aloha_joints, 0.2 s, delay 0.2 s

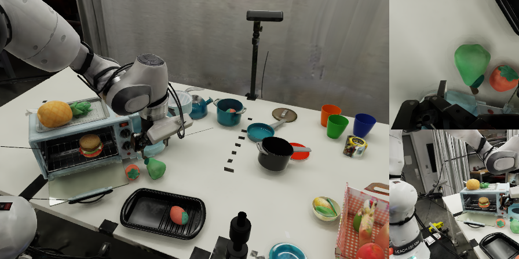R joints 24 12 -44 -132 26 143 -88, 507 -172 122, 9 9 -99, -75 66 -1, 88. Camera -211 -453 783, 78 16 -60, 20 -98 0
[0.415, 0.217, -0.771, -2.300, 0.458, 2.488, -1.541, 1.00]

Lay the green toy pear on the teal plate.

[0.421, 0.269, -0.776, -2.272, 0.454, 2.475, -1.531, 0.99]
